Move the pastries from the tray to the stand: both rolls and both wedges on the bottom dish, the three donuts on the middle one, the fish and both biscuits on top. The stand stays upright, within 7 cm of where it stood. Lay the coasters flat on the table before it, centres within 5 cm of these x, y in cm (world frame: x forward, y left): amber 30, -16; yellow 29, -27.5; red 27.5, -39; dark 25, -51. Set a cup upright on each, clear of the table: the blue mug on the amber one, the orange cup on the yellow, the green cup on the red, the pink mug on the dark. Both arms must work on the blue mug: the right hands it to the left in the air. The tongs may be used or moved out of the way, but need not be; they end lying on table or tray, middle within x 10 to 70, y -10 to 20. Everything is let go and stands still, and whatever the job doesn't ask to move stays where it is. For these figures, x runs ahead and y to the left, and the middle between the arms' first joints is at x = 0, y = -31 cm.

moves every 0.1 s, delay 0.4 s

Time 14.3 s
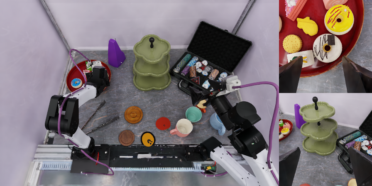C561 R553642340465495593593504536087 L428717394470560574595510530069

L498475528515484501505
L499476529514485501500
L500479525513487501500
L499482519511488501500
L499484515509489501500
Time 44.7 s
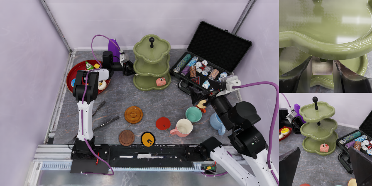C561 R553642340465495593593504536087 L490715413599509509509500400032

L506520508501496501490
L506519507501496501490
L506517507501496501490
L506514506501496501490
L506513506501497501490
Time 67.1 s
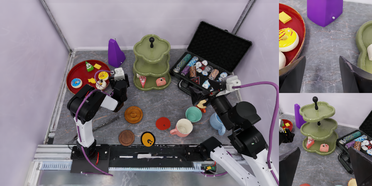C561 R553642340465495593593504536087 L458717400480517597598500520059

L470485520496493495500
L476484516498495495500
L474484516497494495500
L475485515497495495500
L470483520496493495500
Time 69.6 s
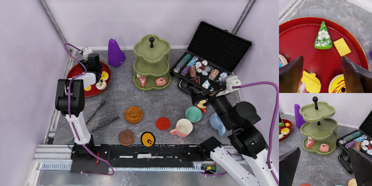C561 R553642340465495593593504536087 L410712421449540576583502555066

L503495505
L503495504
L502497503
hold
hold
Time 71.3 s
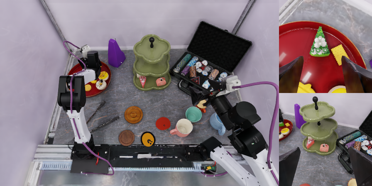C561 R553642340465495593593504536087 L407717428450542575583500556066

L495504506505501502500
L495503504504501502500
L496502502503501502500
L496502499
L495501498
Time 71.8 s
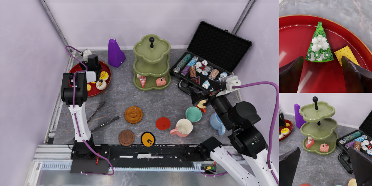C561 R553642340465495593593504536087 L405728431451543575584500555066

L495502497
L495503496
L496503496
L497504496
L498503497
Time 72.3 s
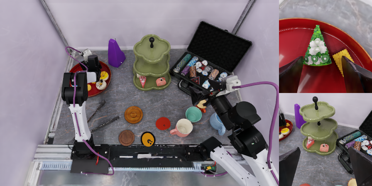C561 R553642340465495593593504536087 L405728433451541577584498554066

L499501498500500500463
L500500499500500500463
L500500500500500500473
L500500500500500500486
L500499500500500500486
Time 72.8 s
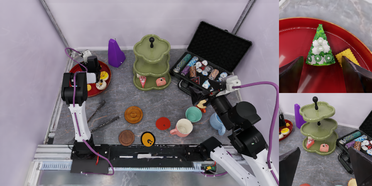C561 R553642340465495593593504536087 L404729432451540577584500554061

L500500500500500500486
L501483499
L501466498
L503451494
L506436491
L505440495
L505454498
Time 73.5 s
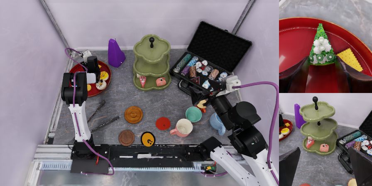C561 R553642340465495593593504536087 L404729432451540577584500554043

L502473500
L502486500
L502485501
L502484502
L502483503
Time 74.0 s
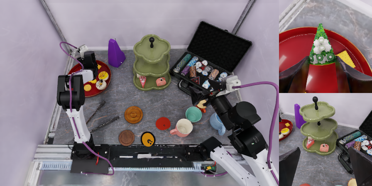C561 R553642340465495593593504536087 L404716429451541577584500554043

L502483503503499500490
L502485503503499500490
L502489502
L502495501
hold
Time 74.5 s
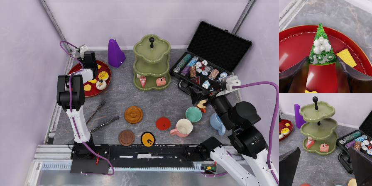C561 R553642340465495593593504536087 L404716429451542576584501554043

L500503499
L500503499
L500503499
L499503499
L500503499
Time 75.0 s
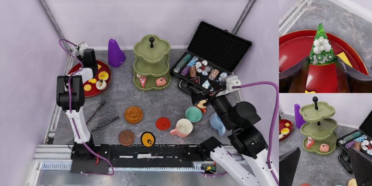C561 R553642340465495593593504536087 L404712430450540577584500554043

L500503499
L500503499
L500503499
L500503499
L513504492500502500490
L526505485501503500490
L538506479502505500490
L531499486503504500490
L530492488506503500490
L527491487507502500490
L533495480506502501490
L527496486505502501490
L529495487506502500490
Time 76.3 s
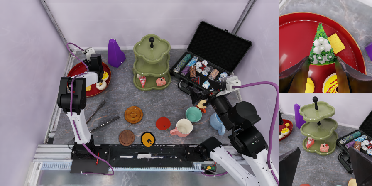C561 R553642340465495593593504536087 L416715423455542579587501549043

L527495486506502500490
L532498480505502500490
L527496486505502500490
L528496486505502500490
L527497485505502500490
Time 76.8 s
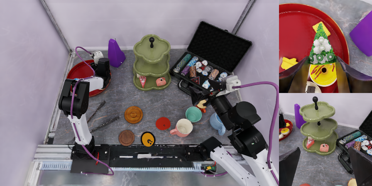C561 R553642340465495593593504536087 L427716417458539582589501545043

L532500479505502500490
L526499484504502500490
L527498484504502500490
L525498484505501500490
L531499480505502500490
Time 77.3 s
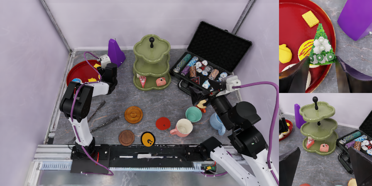C561 R553642340465495593593504536087 L441716409463536586592501540043

L526500484504501500490
L526500484503501500490
L524499483504500500490
L531501479504502500490
L525502482503502500490
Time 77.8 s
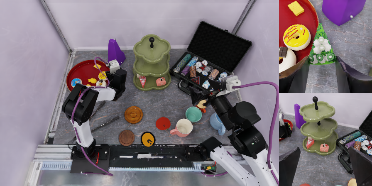C561 R553642340465495593593504536087 L455717402469533589594500533043

L525502483503502500490
L523503483503500501490
L530504479503501501490
L524506483
L525508483501501502490
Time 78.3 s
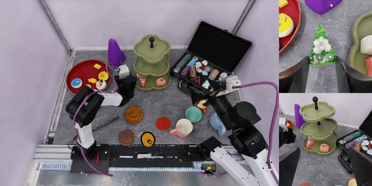C561 R553642340465495593593504536087 L467716396474530592596499528043

L523510484501500502490
L530512481501501503490
L526512485500501503490
L527512485500501503490
L525512485500500504490
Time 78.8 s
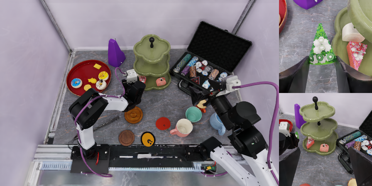C561 R553642340465495593593504536087 L477715389477527594597497524043

L528512483500501504490
L534514479500503505490
L535515478500503505490
L525514484500501505490
L525515490500501506490
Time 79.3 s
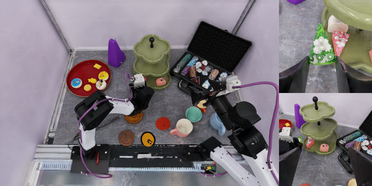C561 R553642340465495593593504536087 L491715382483524596598495519043

L525515495500501506490
L521516509500500506490
L516517519500501506490
L504517529500500506490
L499515535500500505490
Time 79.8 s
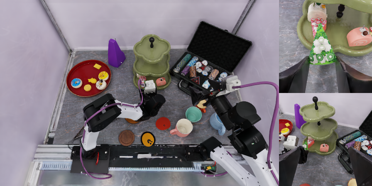C561 R553642340465495593593504536087 L503716376489522597599495513043

L495513540499500504490
L496512540499501503490
L500512527498502503490
L502514523498503504490
L502516520498503504490
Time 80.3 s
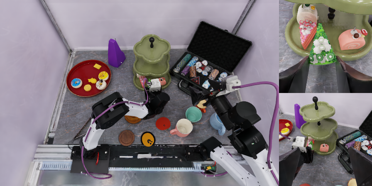C561 R553642340465495593593504536087 L509718382488520597599497513043

L501517520498503504490
L499520516498502503490
L499522512498502503490
L501522509498502503490
L502521508498502503490
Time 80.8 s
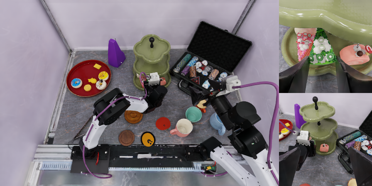C561 R553642340465495593593504536087 L508719392488519597599497513043

L501520507498502502490
L501520507
L500520506
L499519506
L499517506499501503490
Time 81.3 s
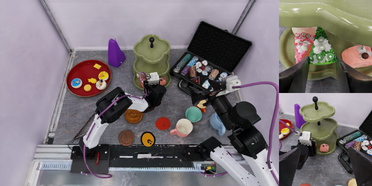C561 R553642340465495593593504536087 L508723394488520597599498513043

L499514505
L498514505499501503490
L498514505498501503490
L498514505498501503490
L498513504498501503490
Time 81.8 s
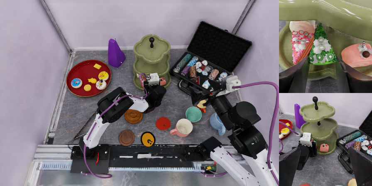C561 R553642340465495593593504536087 L508724394488520597599497512043

L499508503
L501501502
L502497501
L502497501
hold
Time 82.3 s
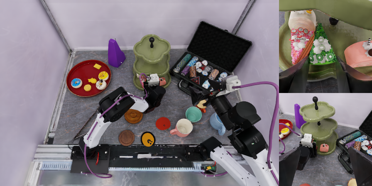C561 R553642340465495593593504536087 L507728395488521597599501512043

hold
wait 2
L500500500500500500514
L500500500500500500514
L500500500500500500513
L499500500
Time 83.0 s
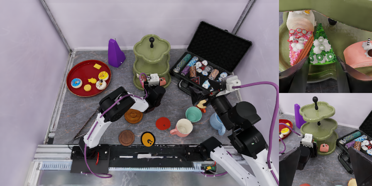C561 R553642340465495593593504536087 L508728396489521597599500511043

hold
hold
hold
L501495485
L503490471
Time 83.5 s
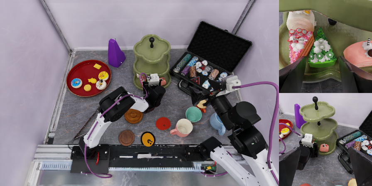C561 R553642340465495593593504536087 L508728396489521597599500511056

L504486458
L502484461
L500478458500498499500
L492479458499495499500
L487486464498494500500
L474488471496492500500
L461490479493490499500
L446494488490488499508
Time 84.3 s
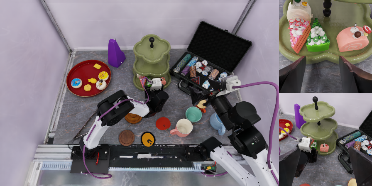C561 R553642340465495593593504536087 L510724384491521597600499509056

L441493495489487499508
L438496502488487498506
L450503499489491500500
L453506496488493500505
L455506495488494500505
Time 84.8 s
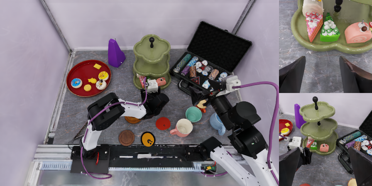C561 R553642340465495593593504536087 L504719378486527595599495516061

L450503497487492499500
L458501498489493499500
L457501498489493498505
L457502496488494498505
L452501497487493498500
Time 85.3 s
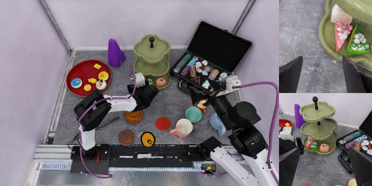C561 R553642340465495593593504536087 L487717382476538589596494528068

L459501495489493499500
L459502495488493499500
L460503494487494498500
L456499497487493497500
L463494499490493497500
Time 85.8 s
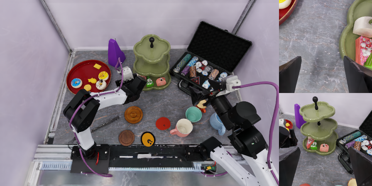C561 R553642340465495593593504536087 L468714386468549581591493541073

L465491500491494496509
L466492500490495496509
L461493499488494496506
L465492499490495497500
L470492497491496498504
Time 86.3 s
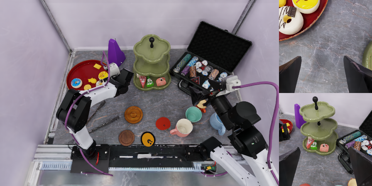C561 R553642340465495593593504536087 L454715388462559571586495550074

L478495494491498499500
L480495494491498499500
L482494496492498499500
L483496495493498499500
L487500493493499500500
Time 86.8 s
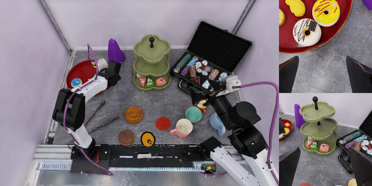C561 R553642340465495593593504536087 L441714391459568561581496558085

L489502492493499500500
L490502493493499501500
L490501495494499500500
L490502495494499501500
L492505494494500501500
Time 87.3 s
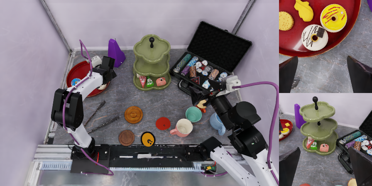C561 R553642340465495593593504536087 L435711392459571558579496561085

L494506493494500501500
L497506493494500501500
L498506493495500501500
L499505494495500502500
L499506494495500502500
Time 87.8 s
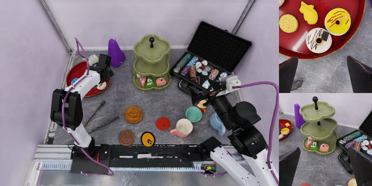C561 R553642340465495593593504536087 L432710393459572556578496563085

L499505494496500502500
L499503496
L499501497
hold
hold
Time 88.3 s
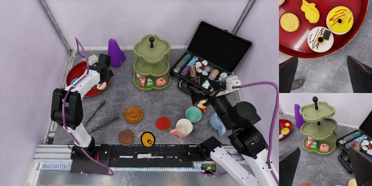C561 R553642340465495593593504536087 L432711392459574553578498563085

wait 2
L495509509
L491520518
L489532522
L488539524
L492535519503500499500
L496532513504501498500
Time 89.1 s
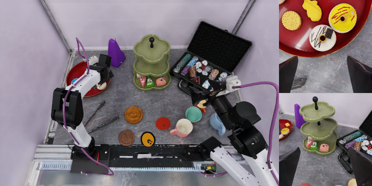C561 R553642340465495593593504536087 L431713392458575551578501562085

L498527507504501498500
L499523505503501498500
L499518504503501497500
L500515503503501497500
L500511501502501497500
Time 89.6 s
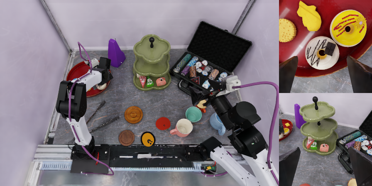C561 R553642340465495593593504536087 L427726397456575550577503563085

L500509500
L501507500
L501507499
L501507498
L501507498
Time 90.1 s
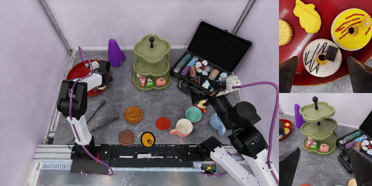C561 R553642340465495593593504536087 L427730397456574552578502563085

L501506499
L501503500
L501501501500500499466
L501501500500500500466
L500501499500500500475
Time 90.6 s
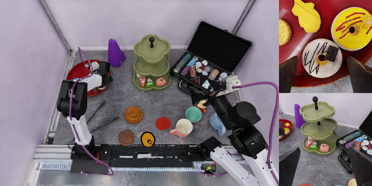C561 R553642340465495593593504536087 L426731397458574552578500563085

L500501499500500500490
L500501499500500501491
L500500499499500501491
L500483498
L501467497
